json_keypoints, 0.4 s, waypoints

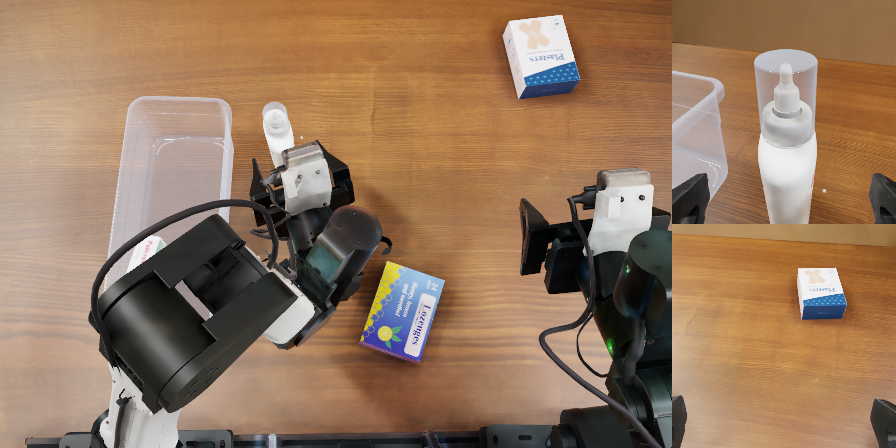R 252 -226 203, 87 7 -49, 8 -100 0, 94. L 359 83 91, 93 30 -19, 31 -95 -1, 78. Camera 6 38 904, 31 -2 -95, -2 -100 1
{"right": {"points": [148.3, -234.2, 261.9, 248.1, -169.1, 203.1, 256.7, -283.0, 202.6]}, "left": {"points": [246.7, 47.0, 114.6, 373.8, 36.4, 91.0, 343.8, 130.0, 91.8]}}

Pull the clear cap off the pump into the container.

{"right": {"points": [149.1, -233.7, 264.9, 248.2, -167.3, 205.8, 258.0, -282.3, 205.8]}, "left": {"points": [283.4, 56.2, 88.4, 410.6, 46.8, 65.4, 379.8, 139.8, 65.3]}}
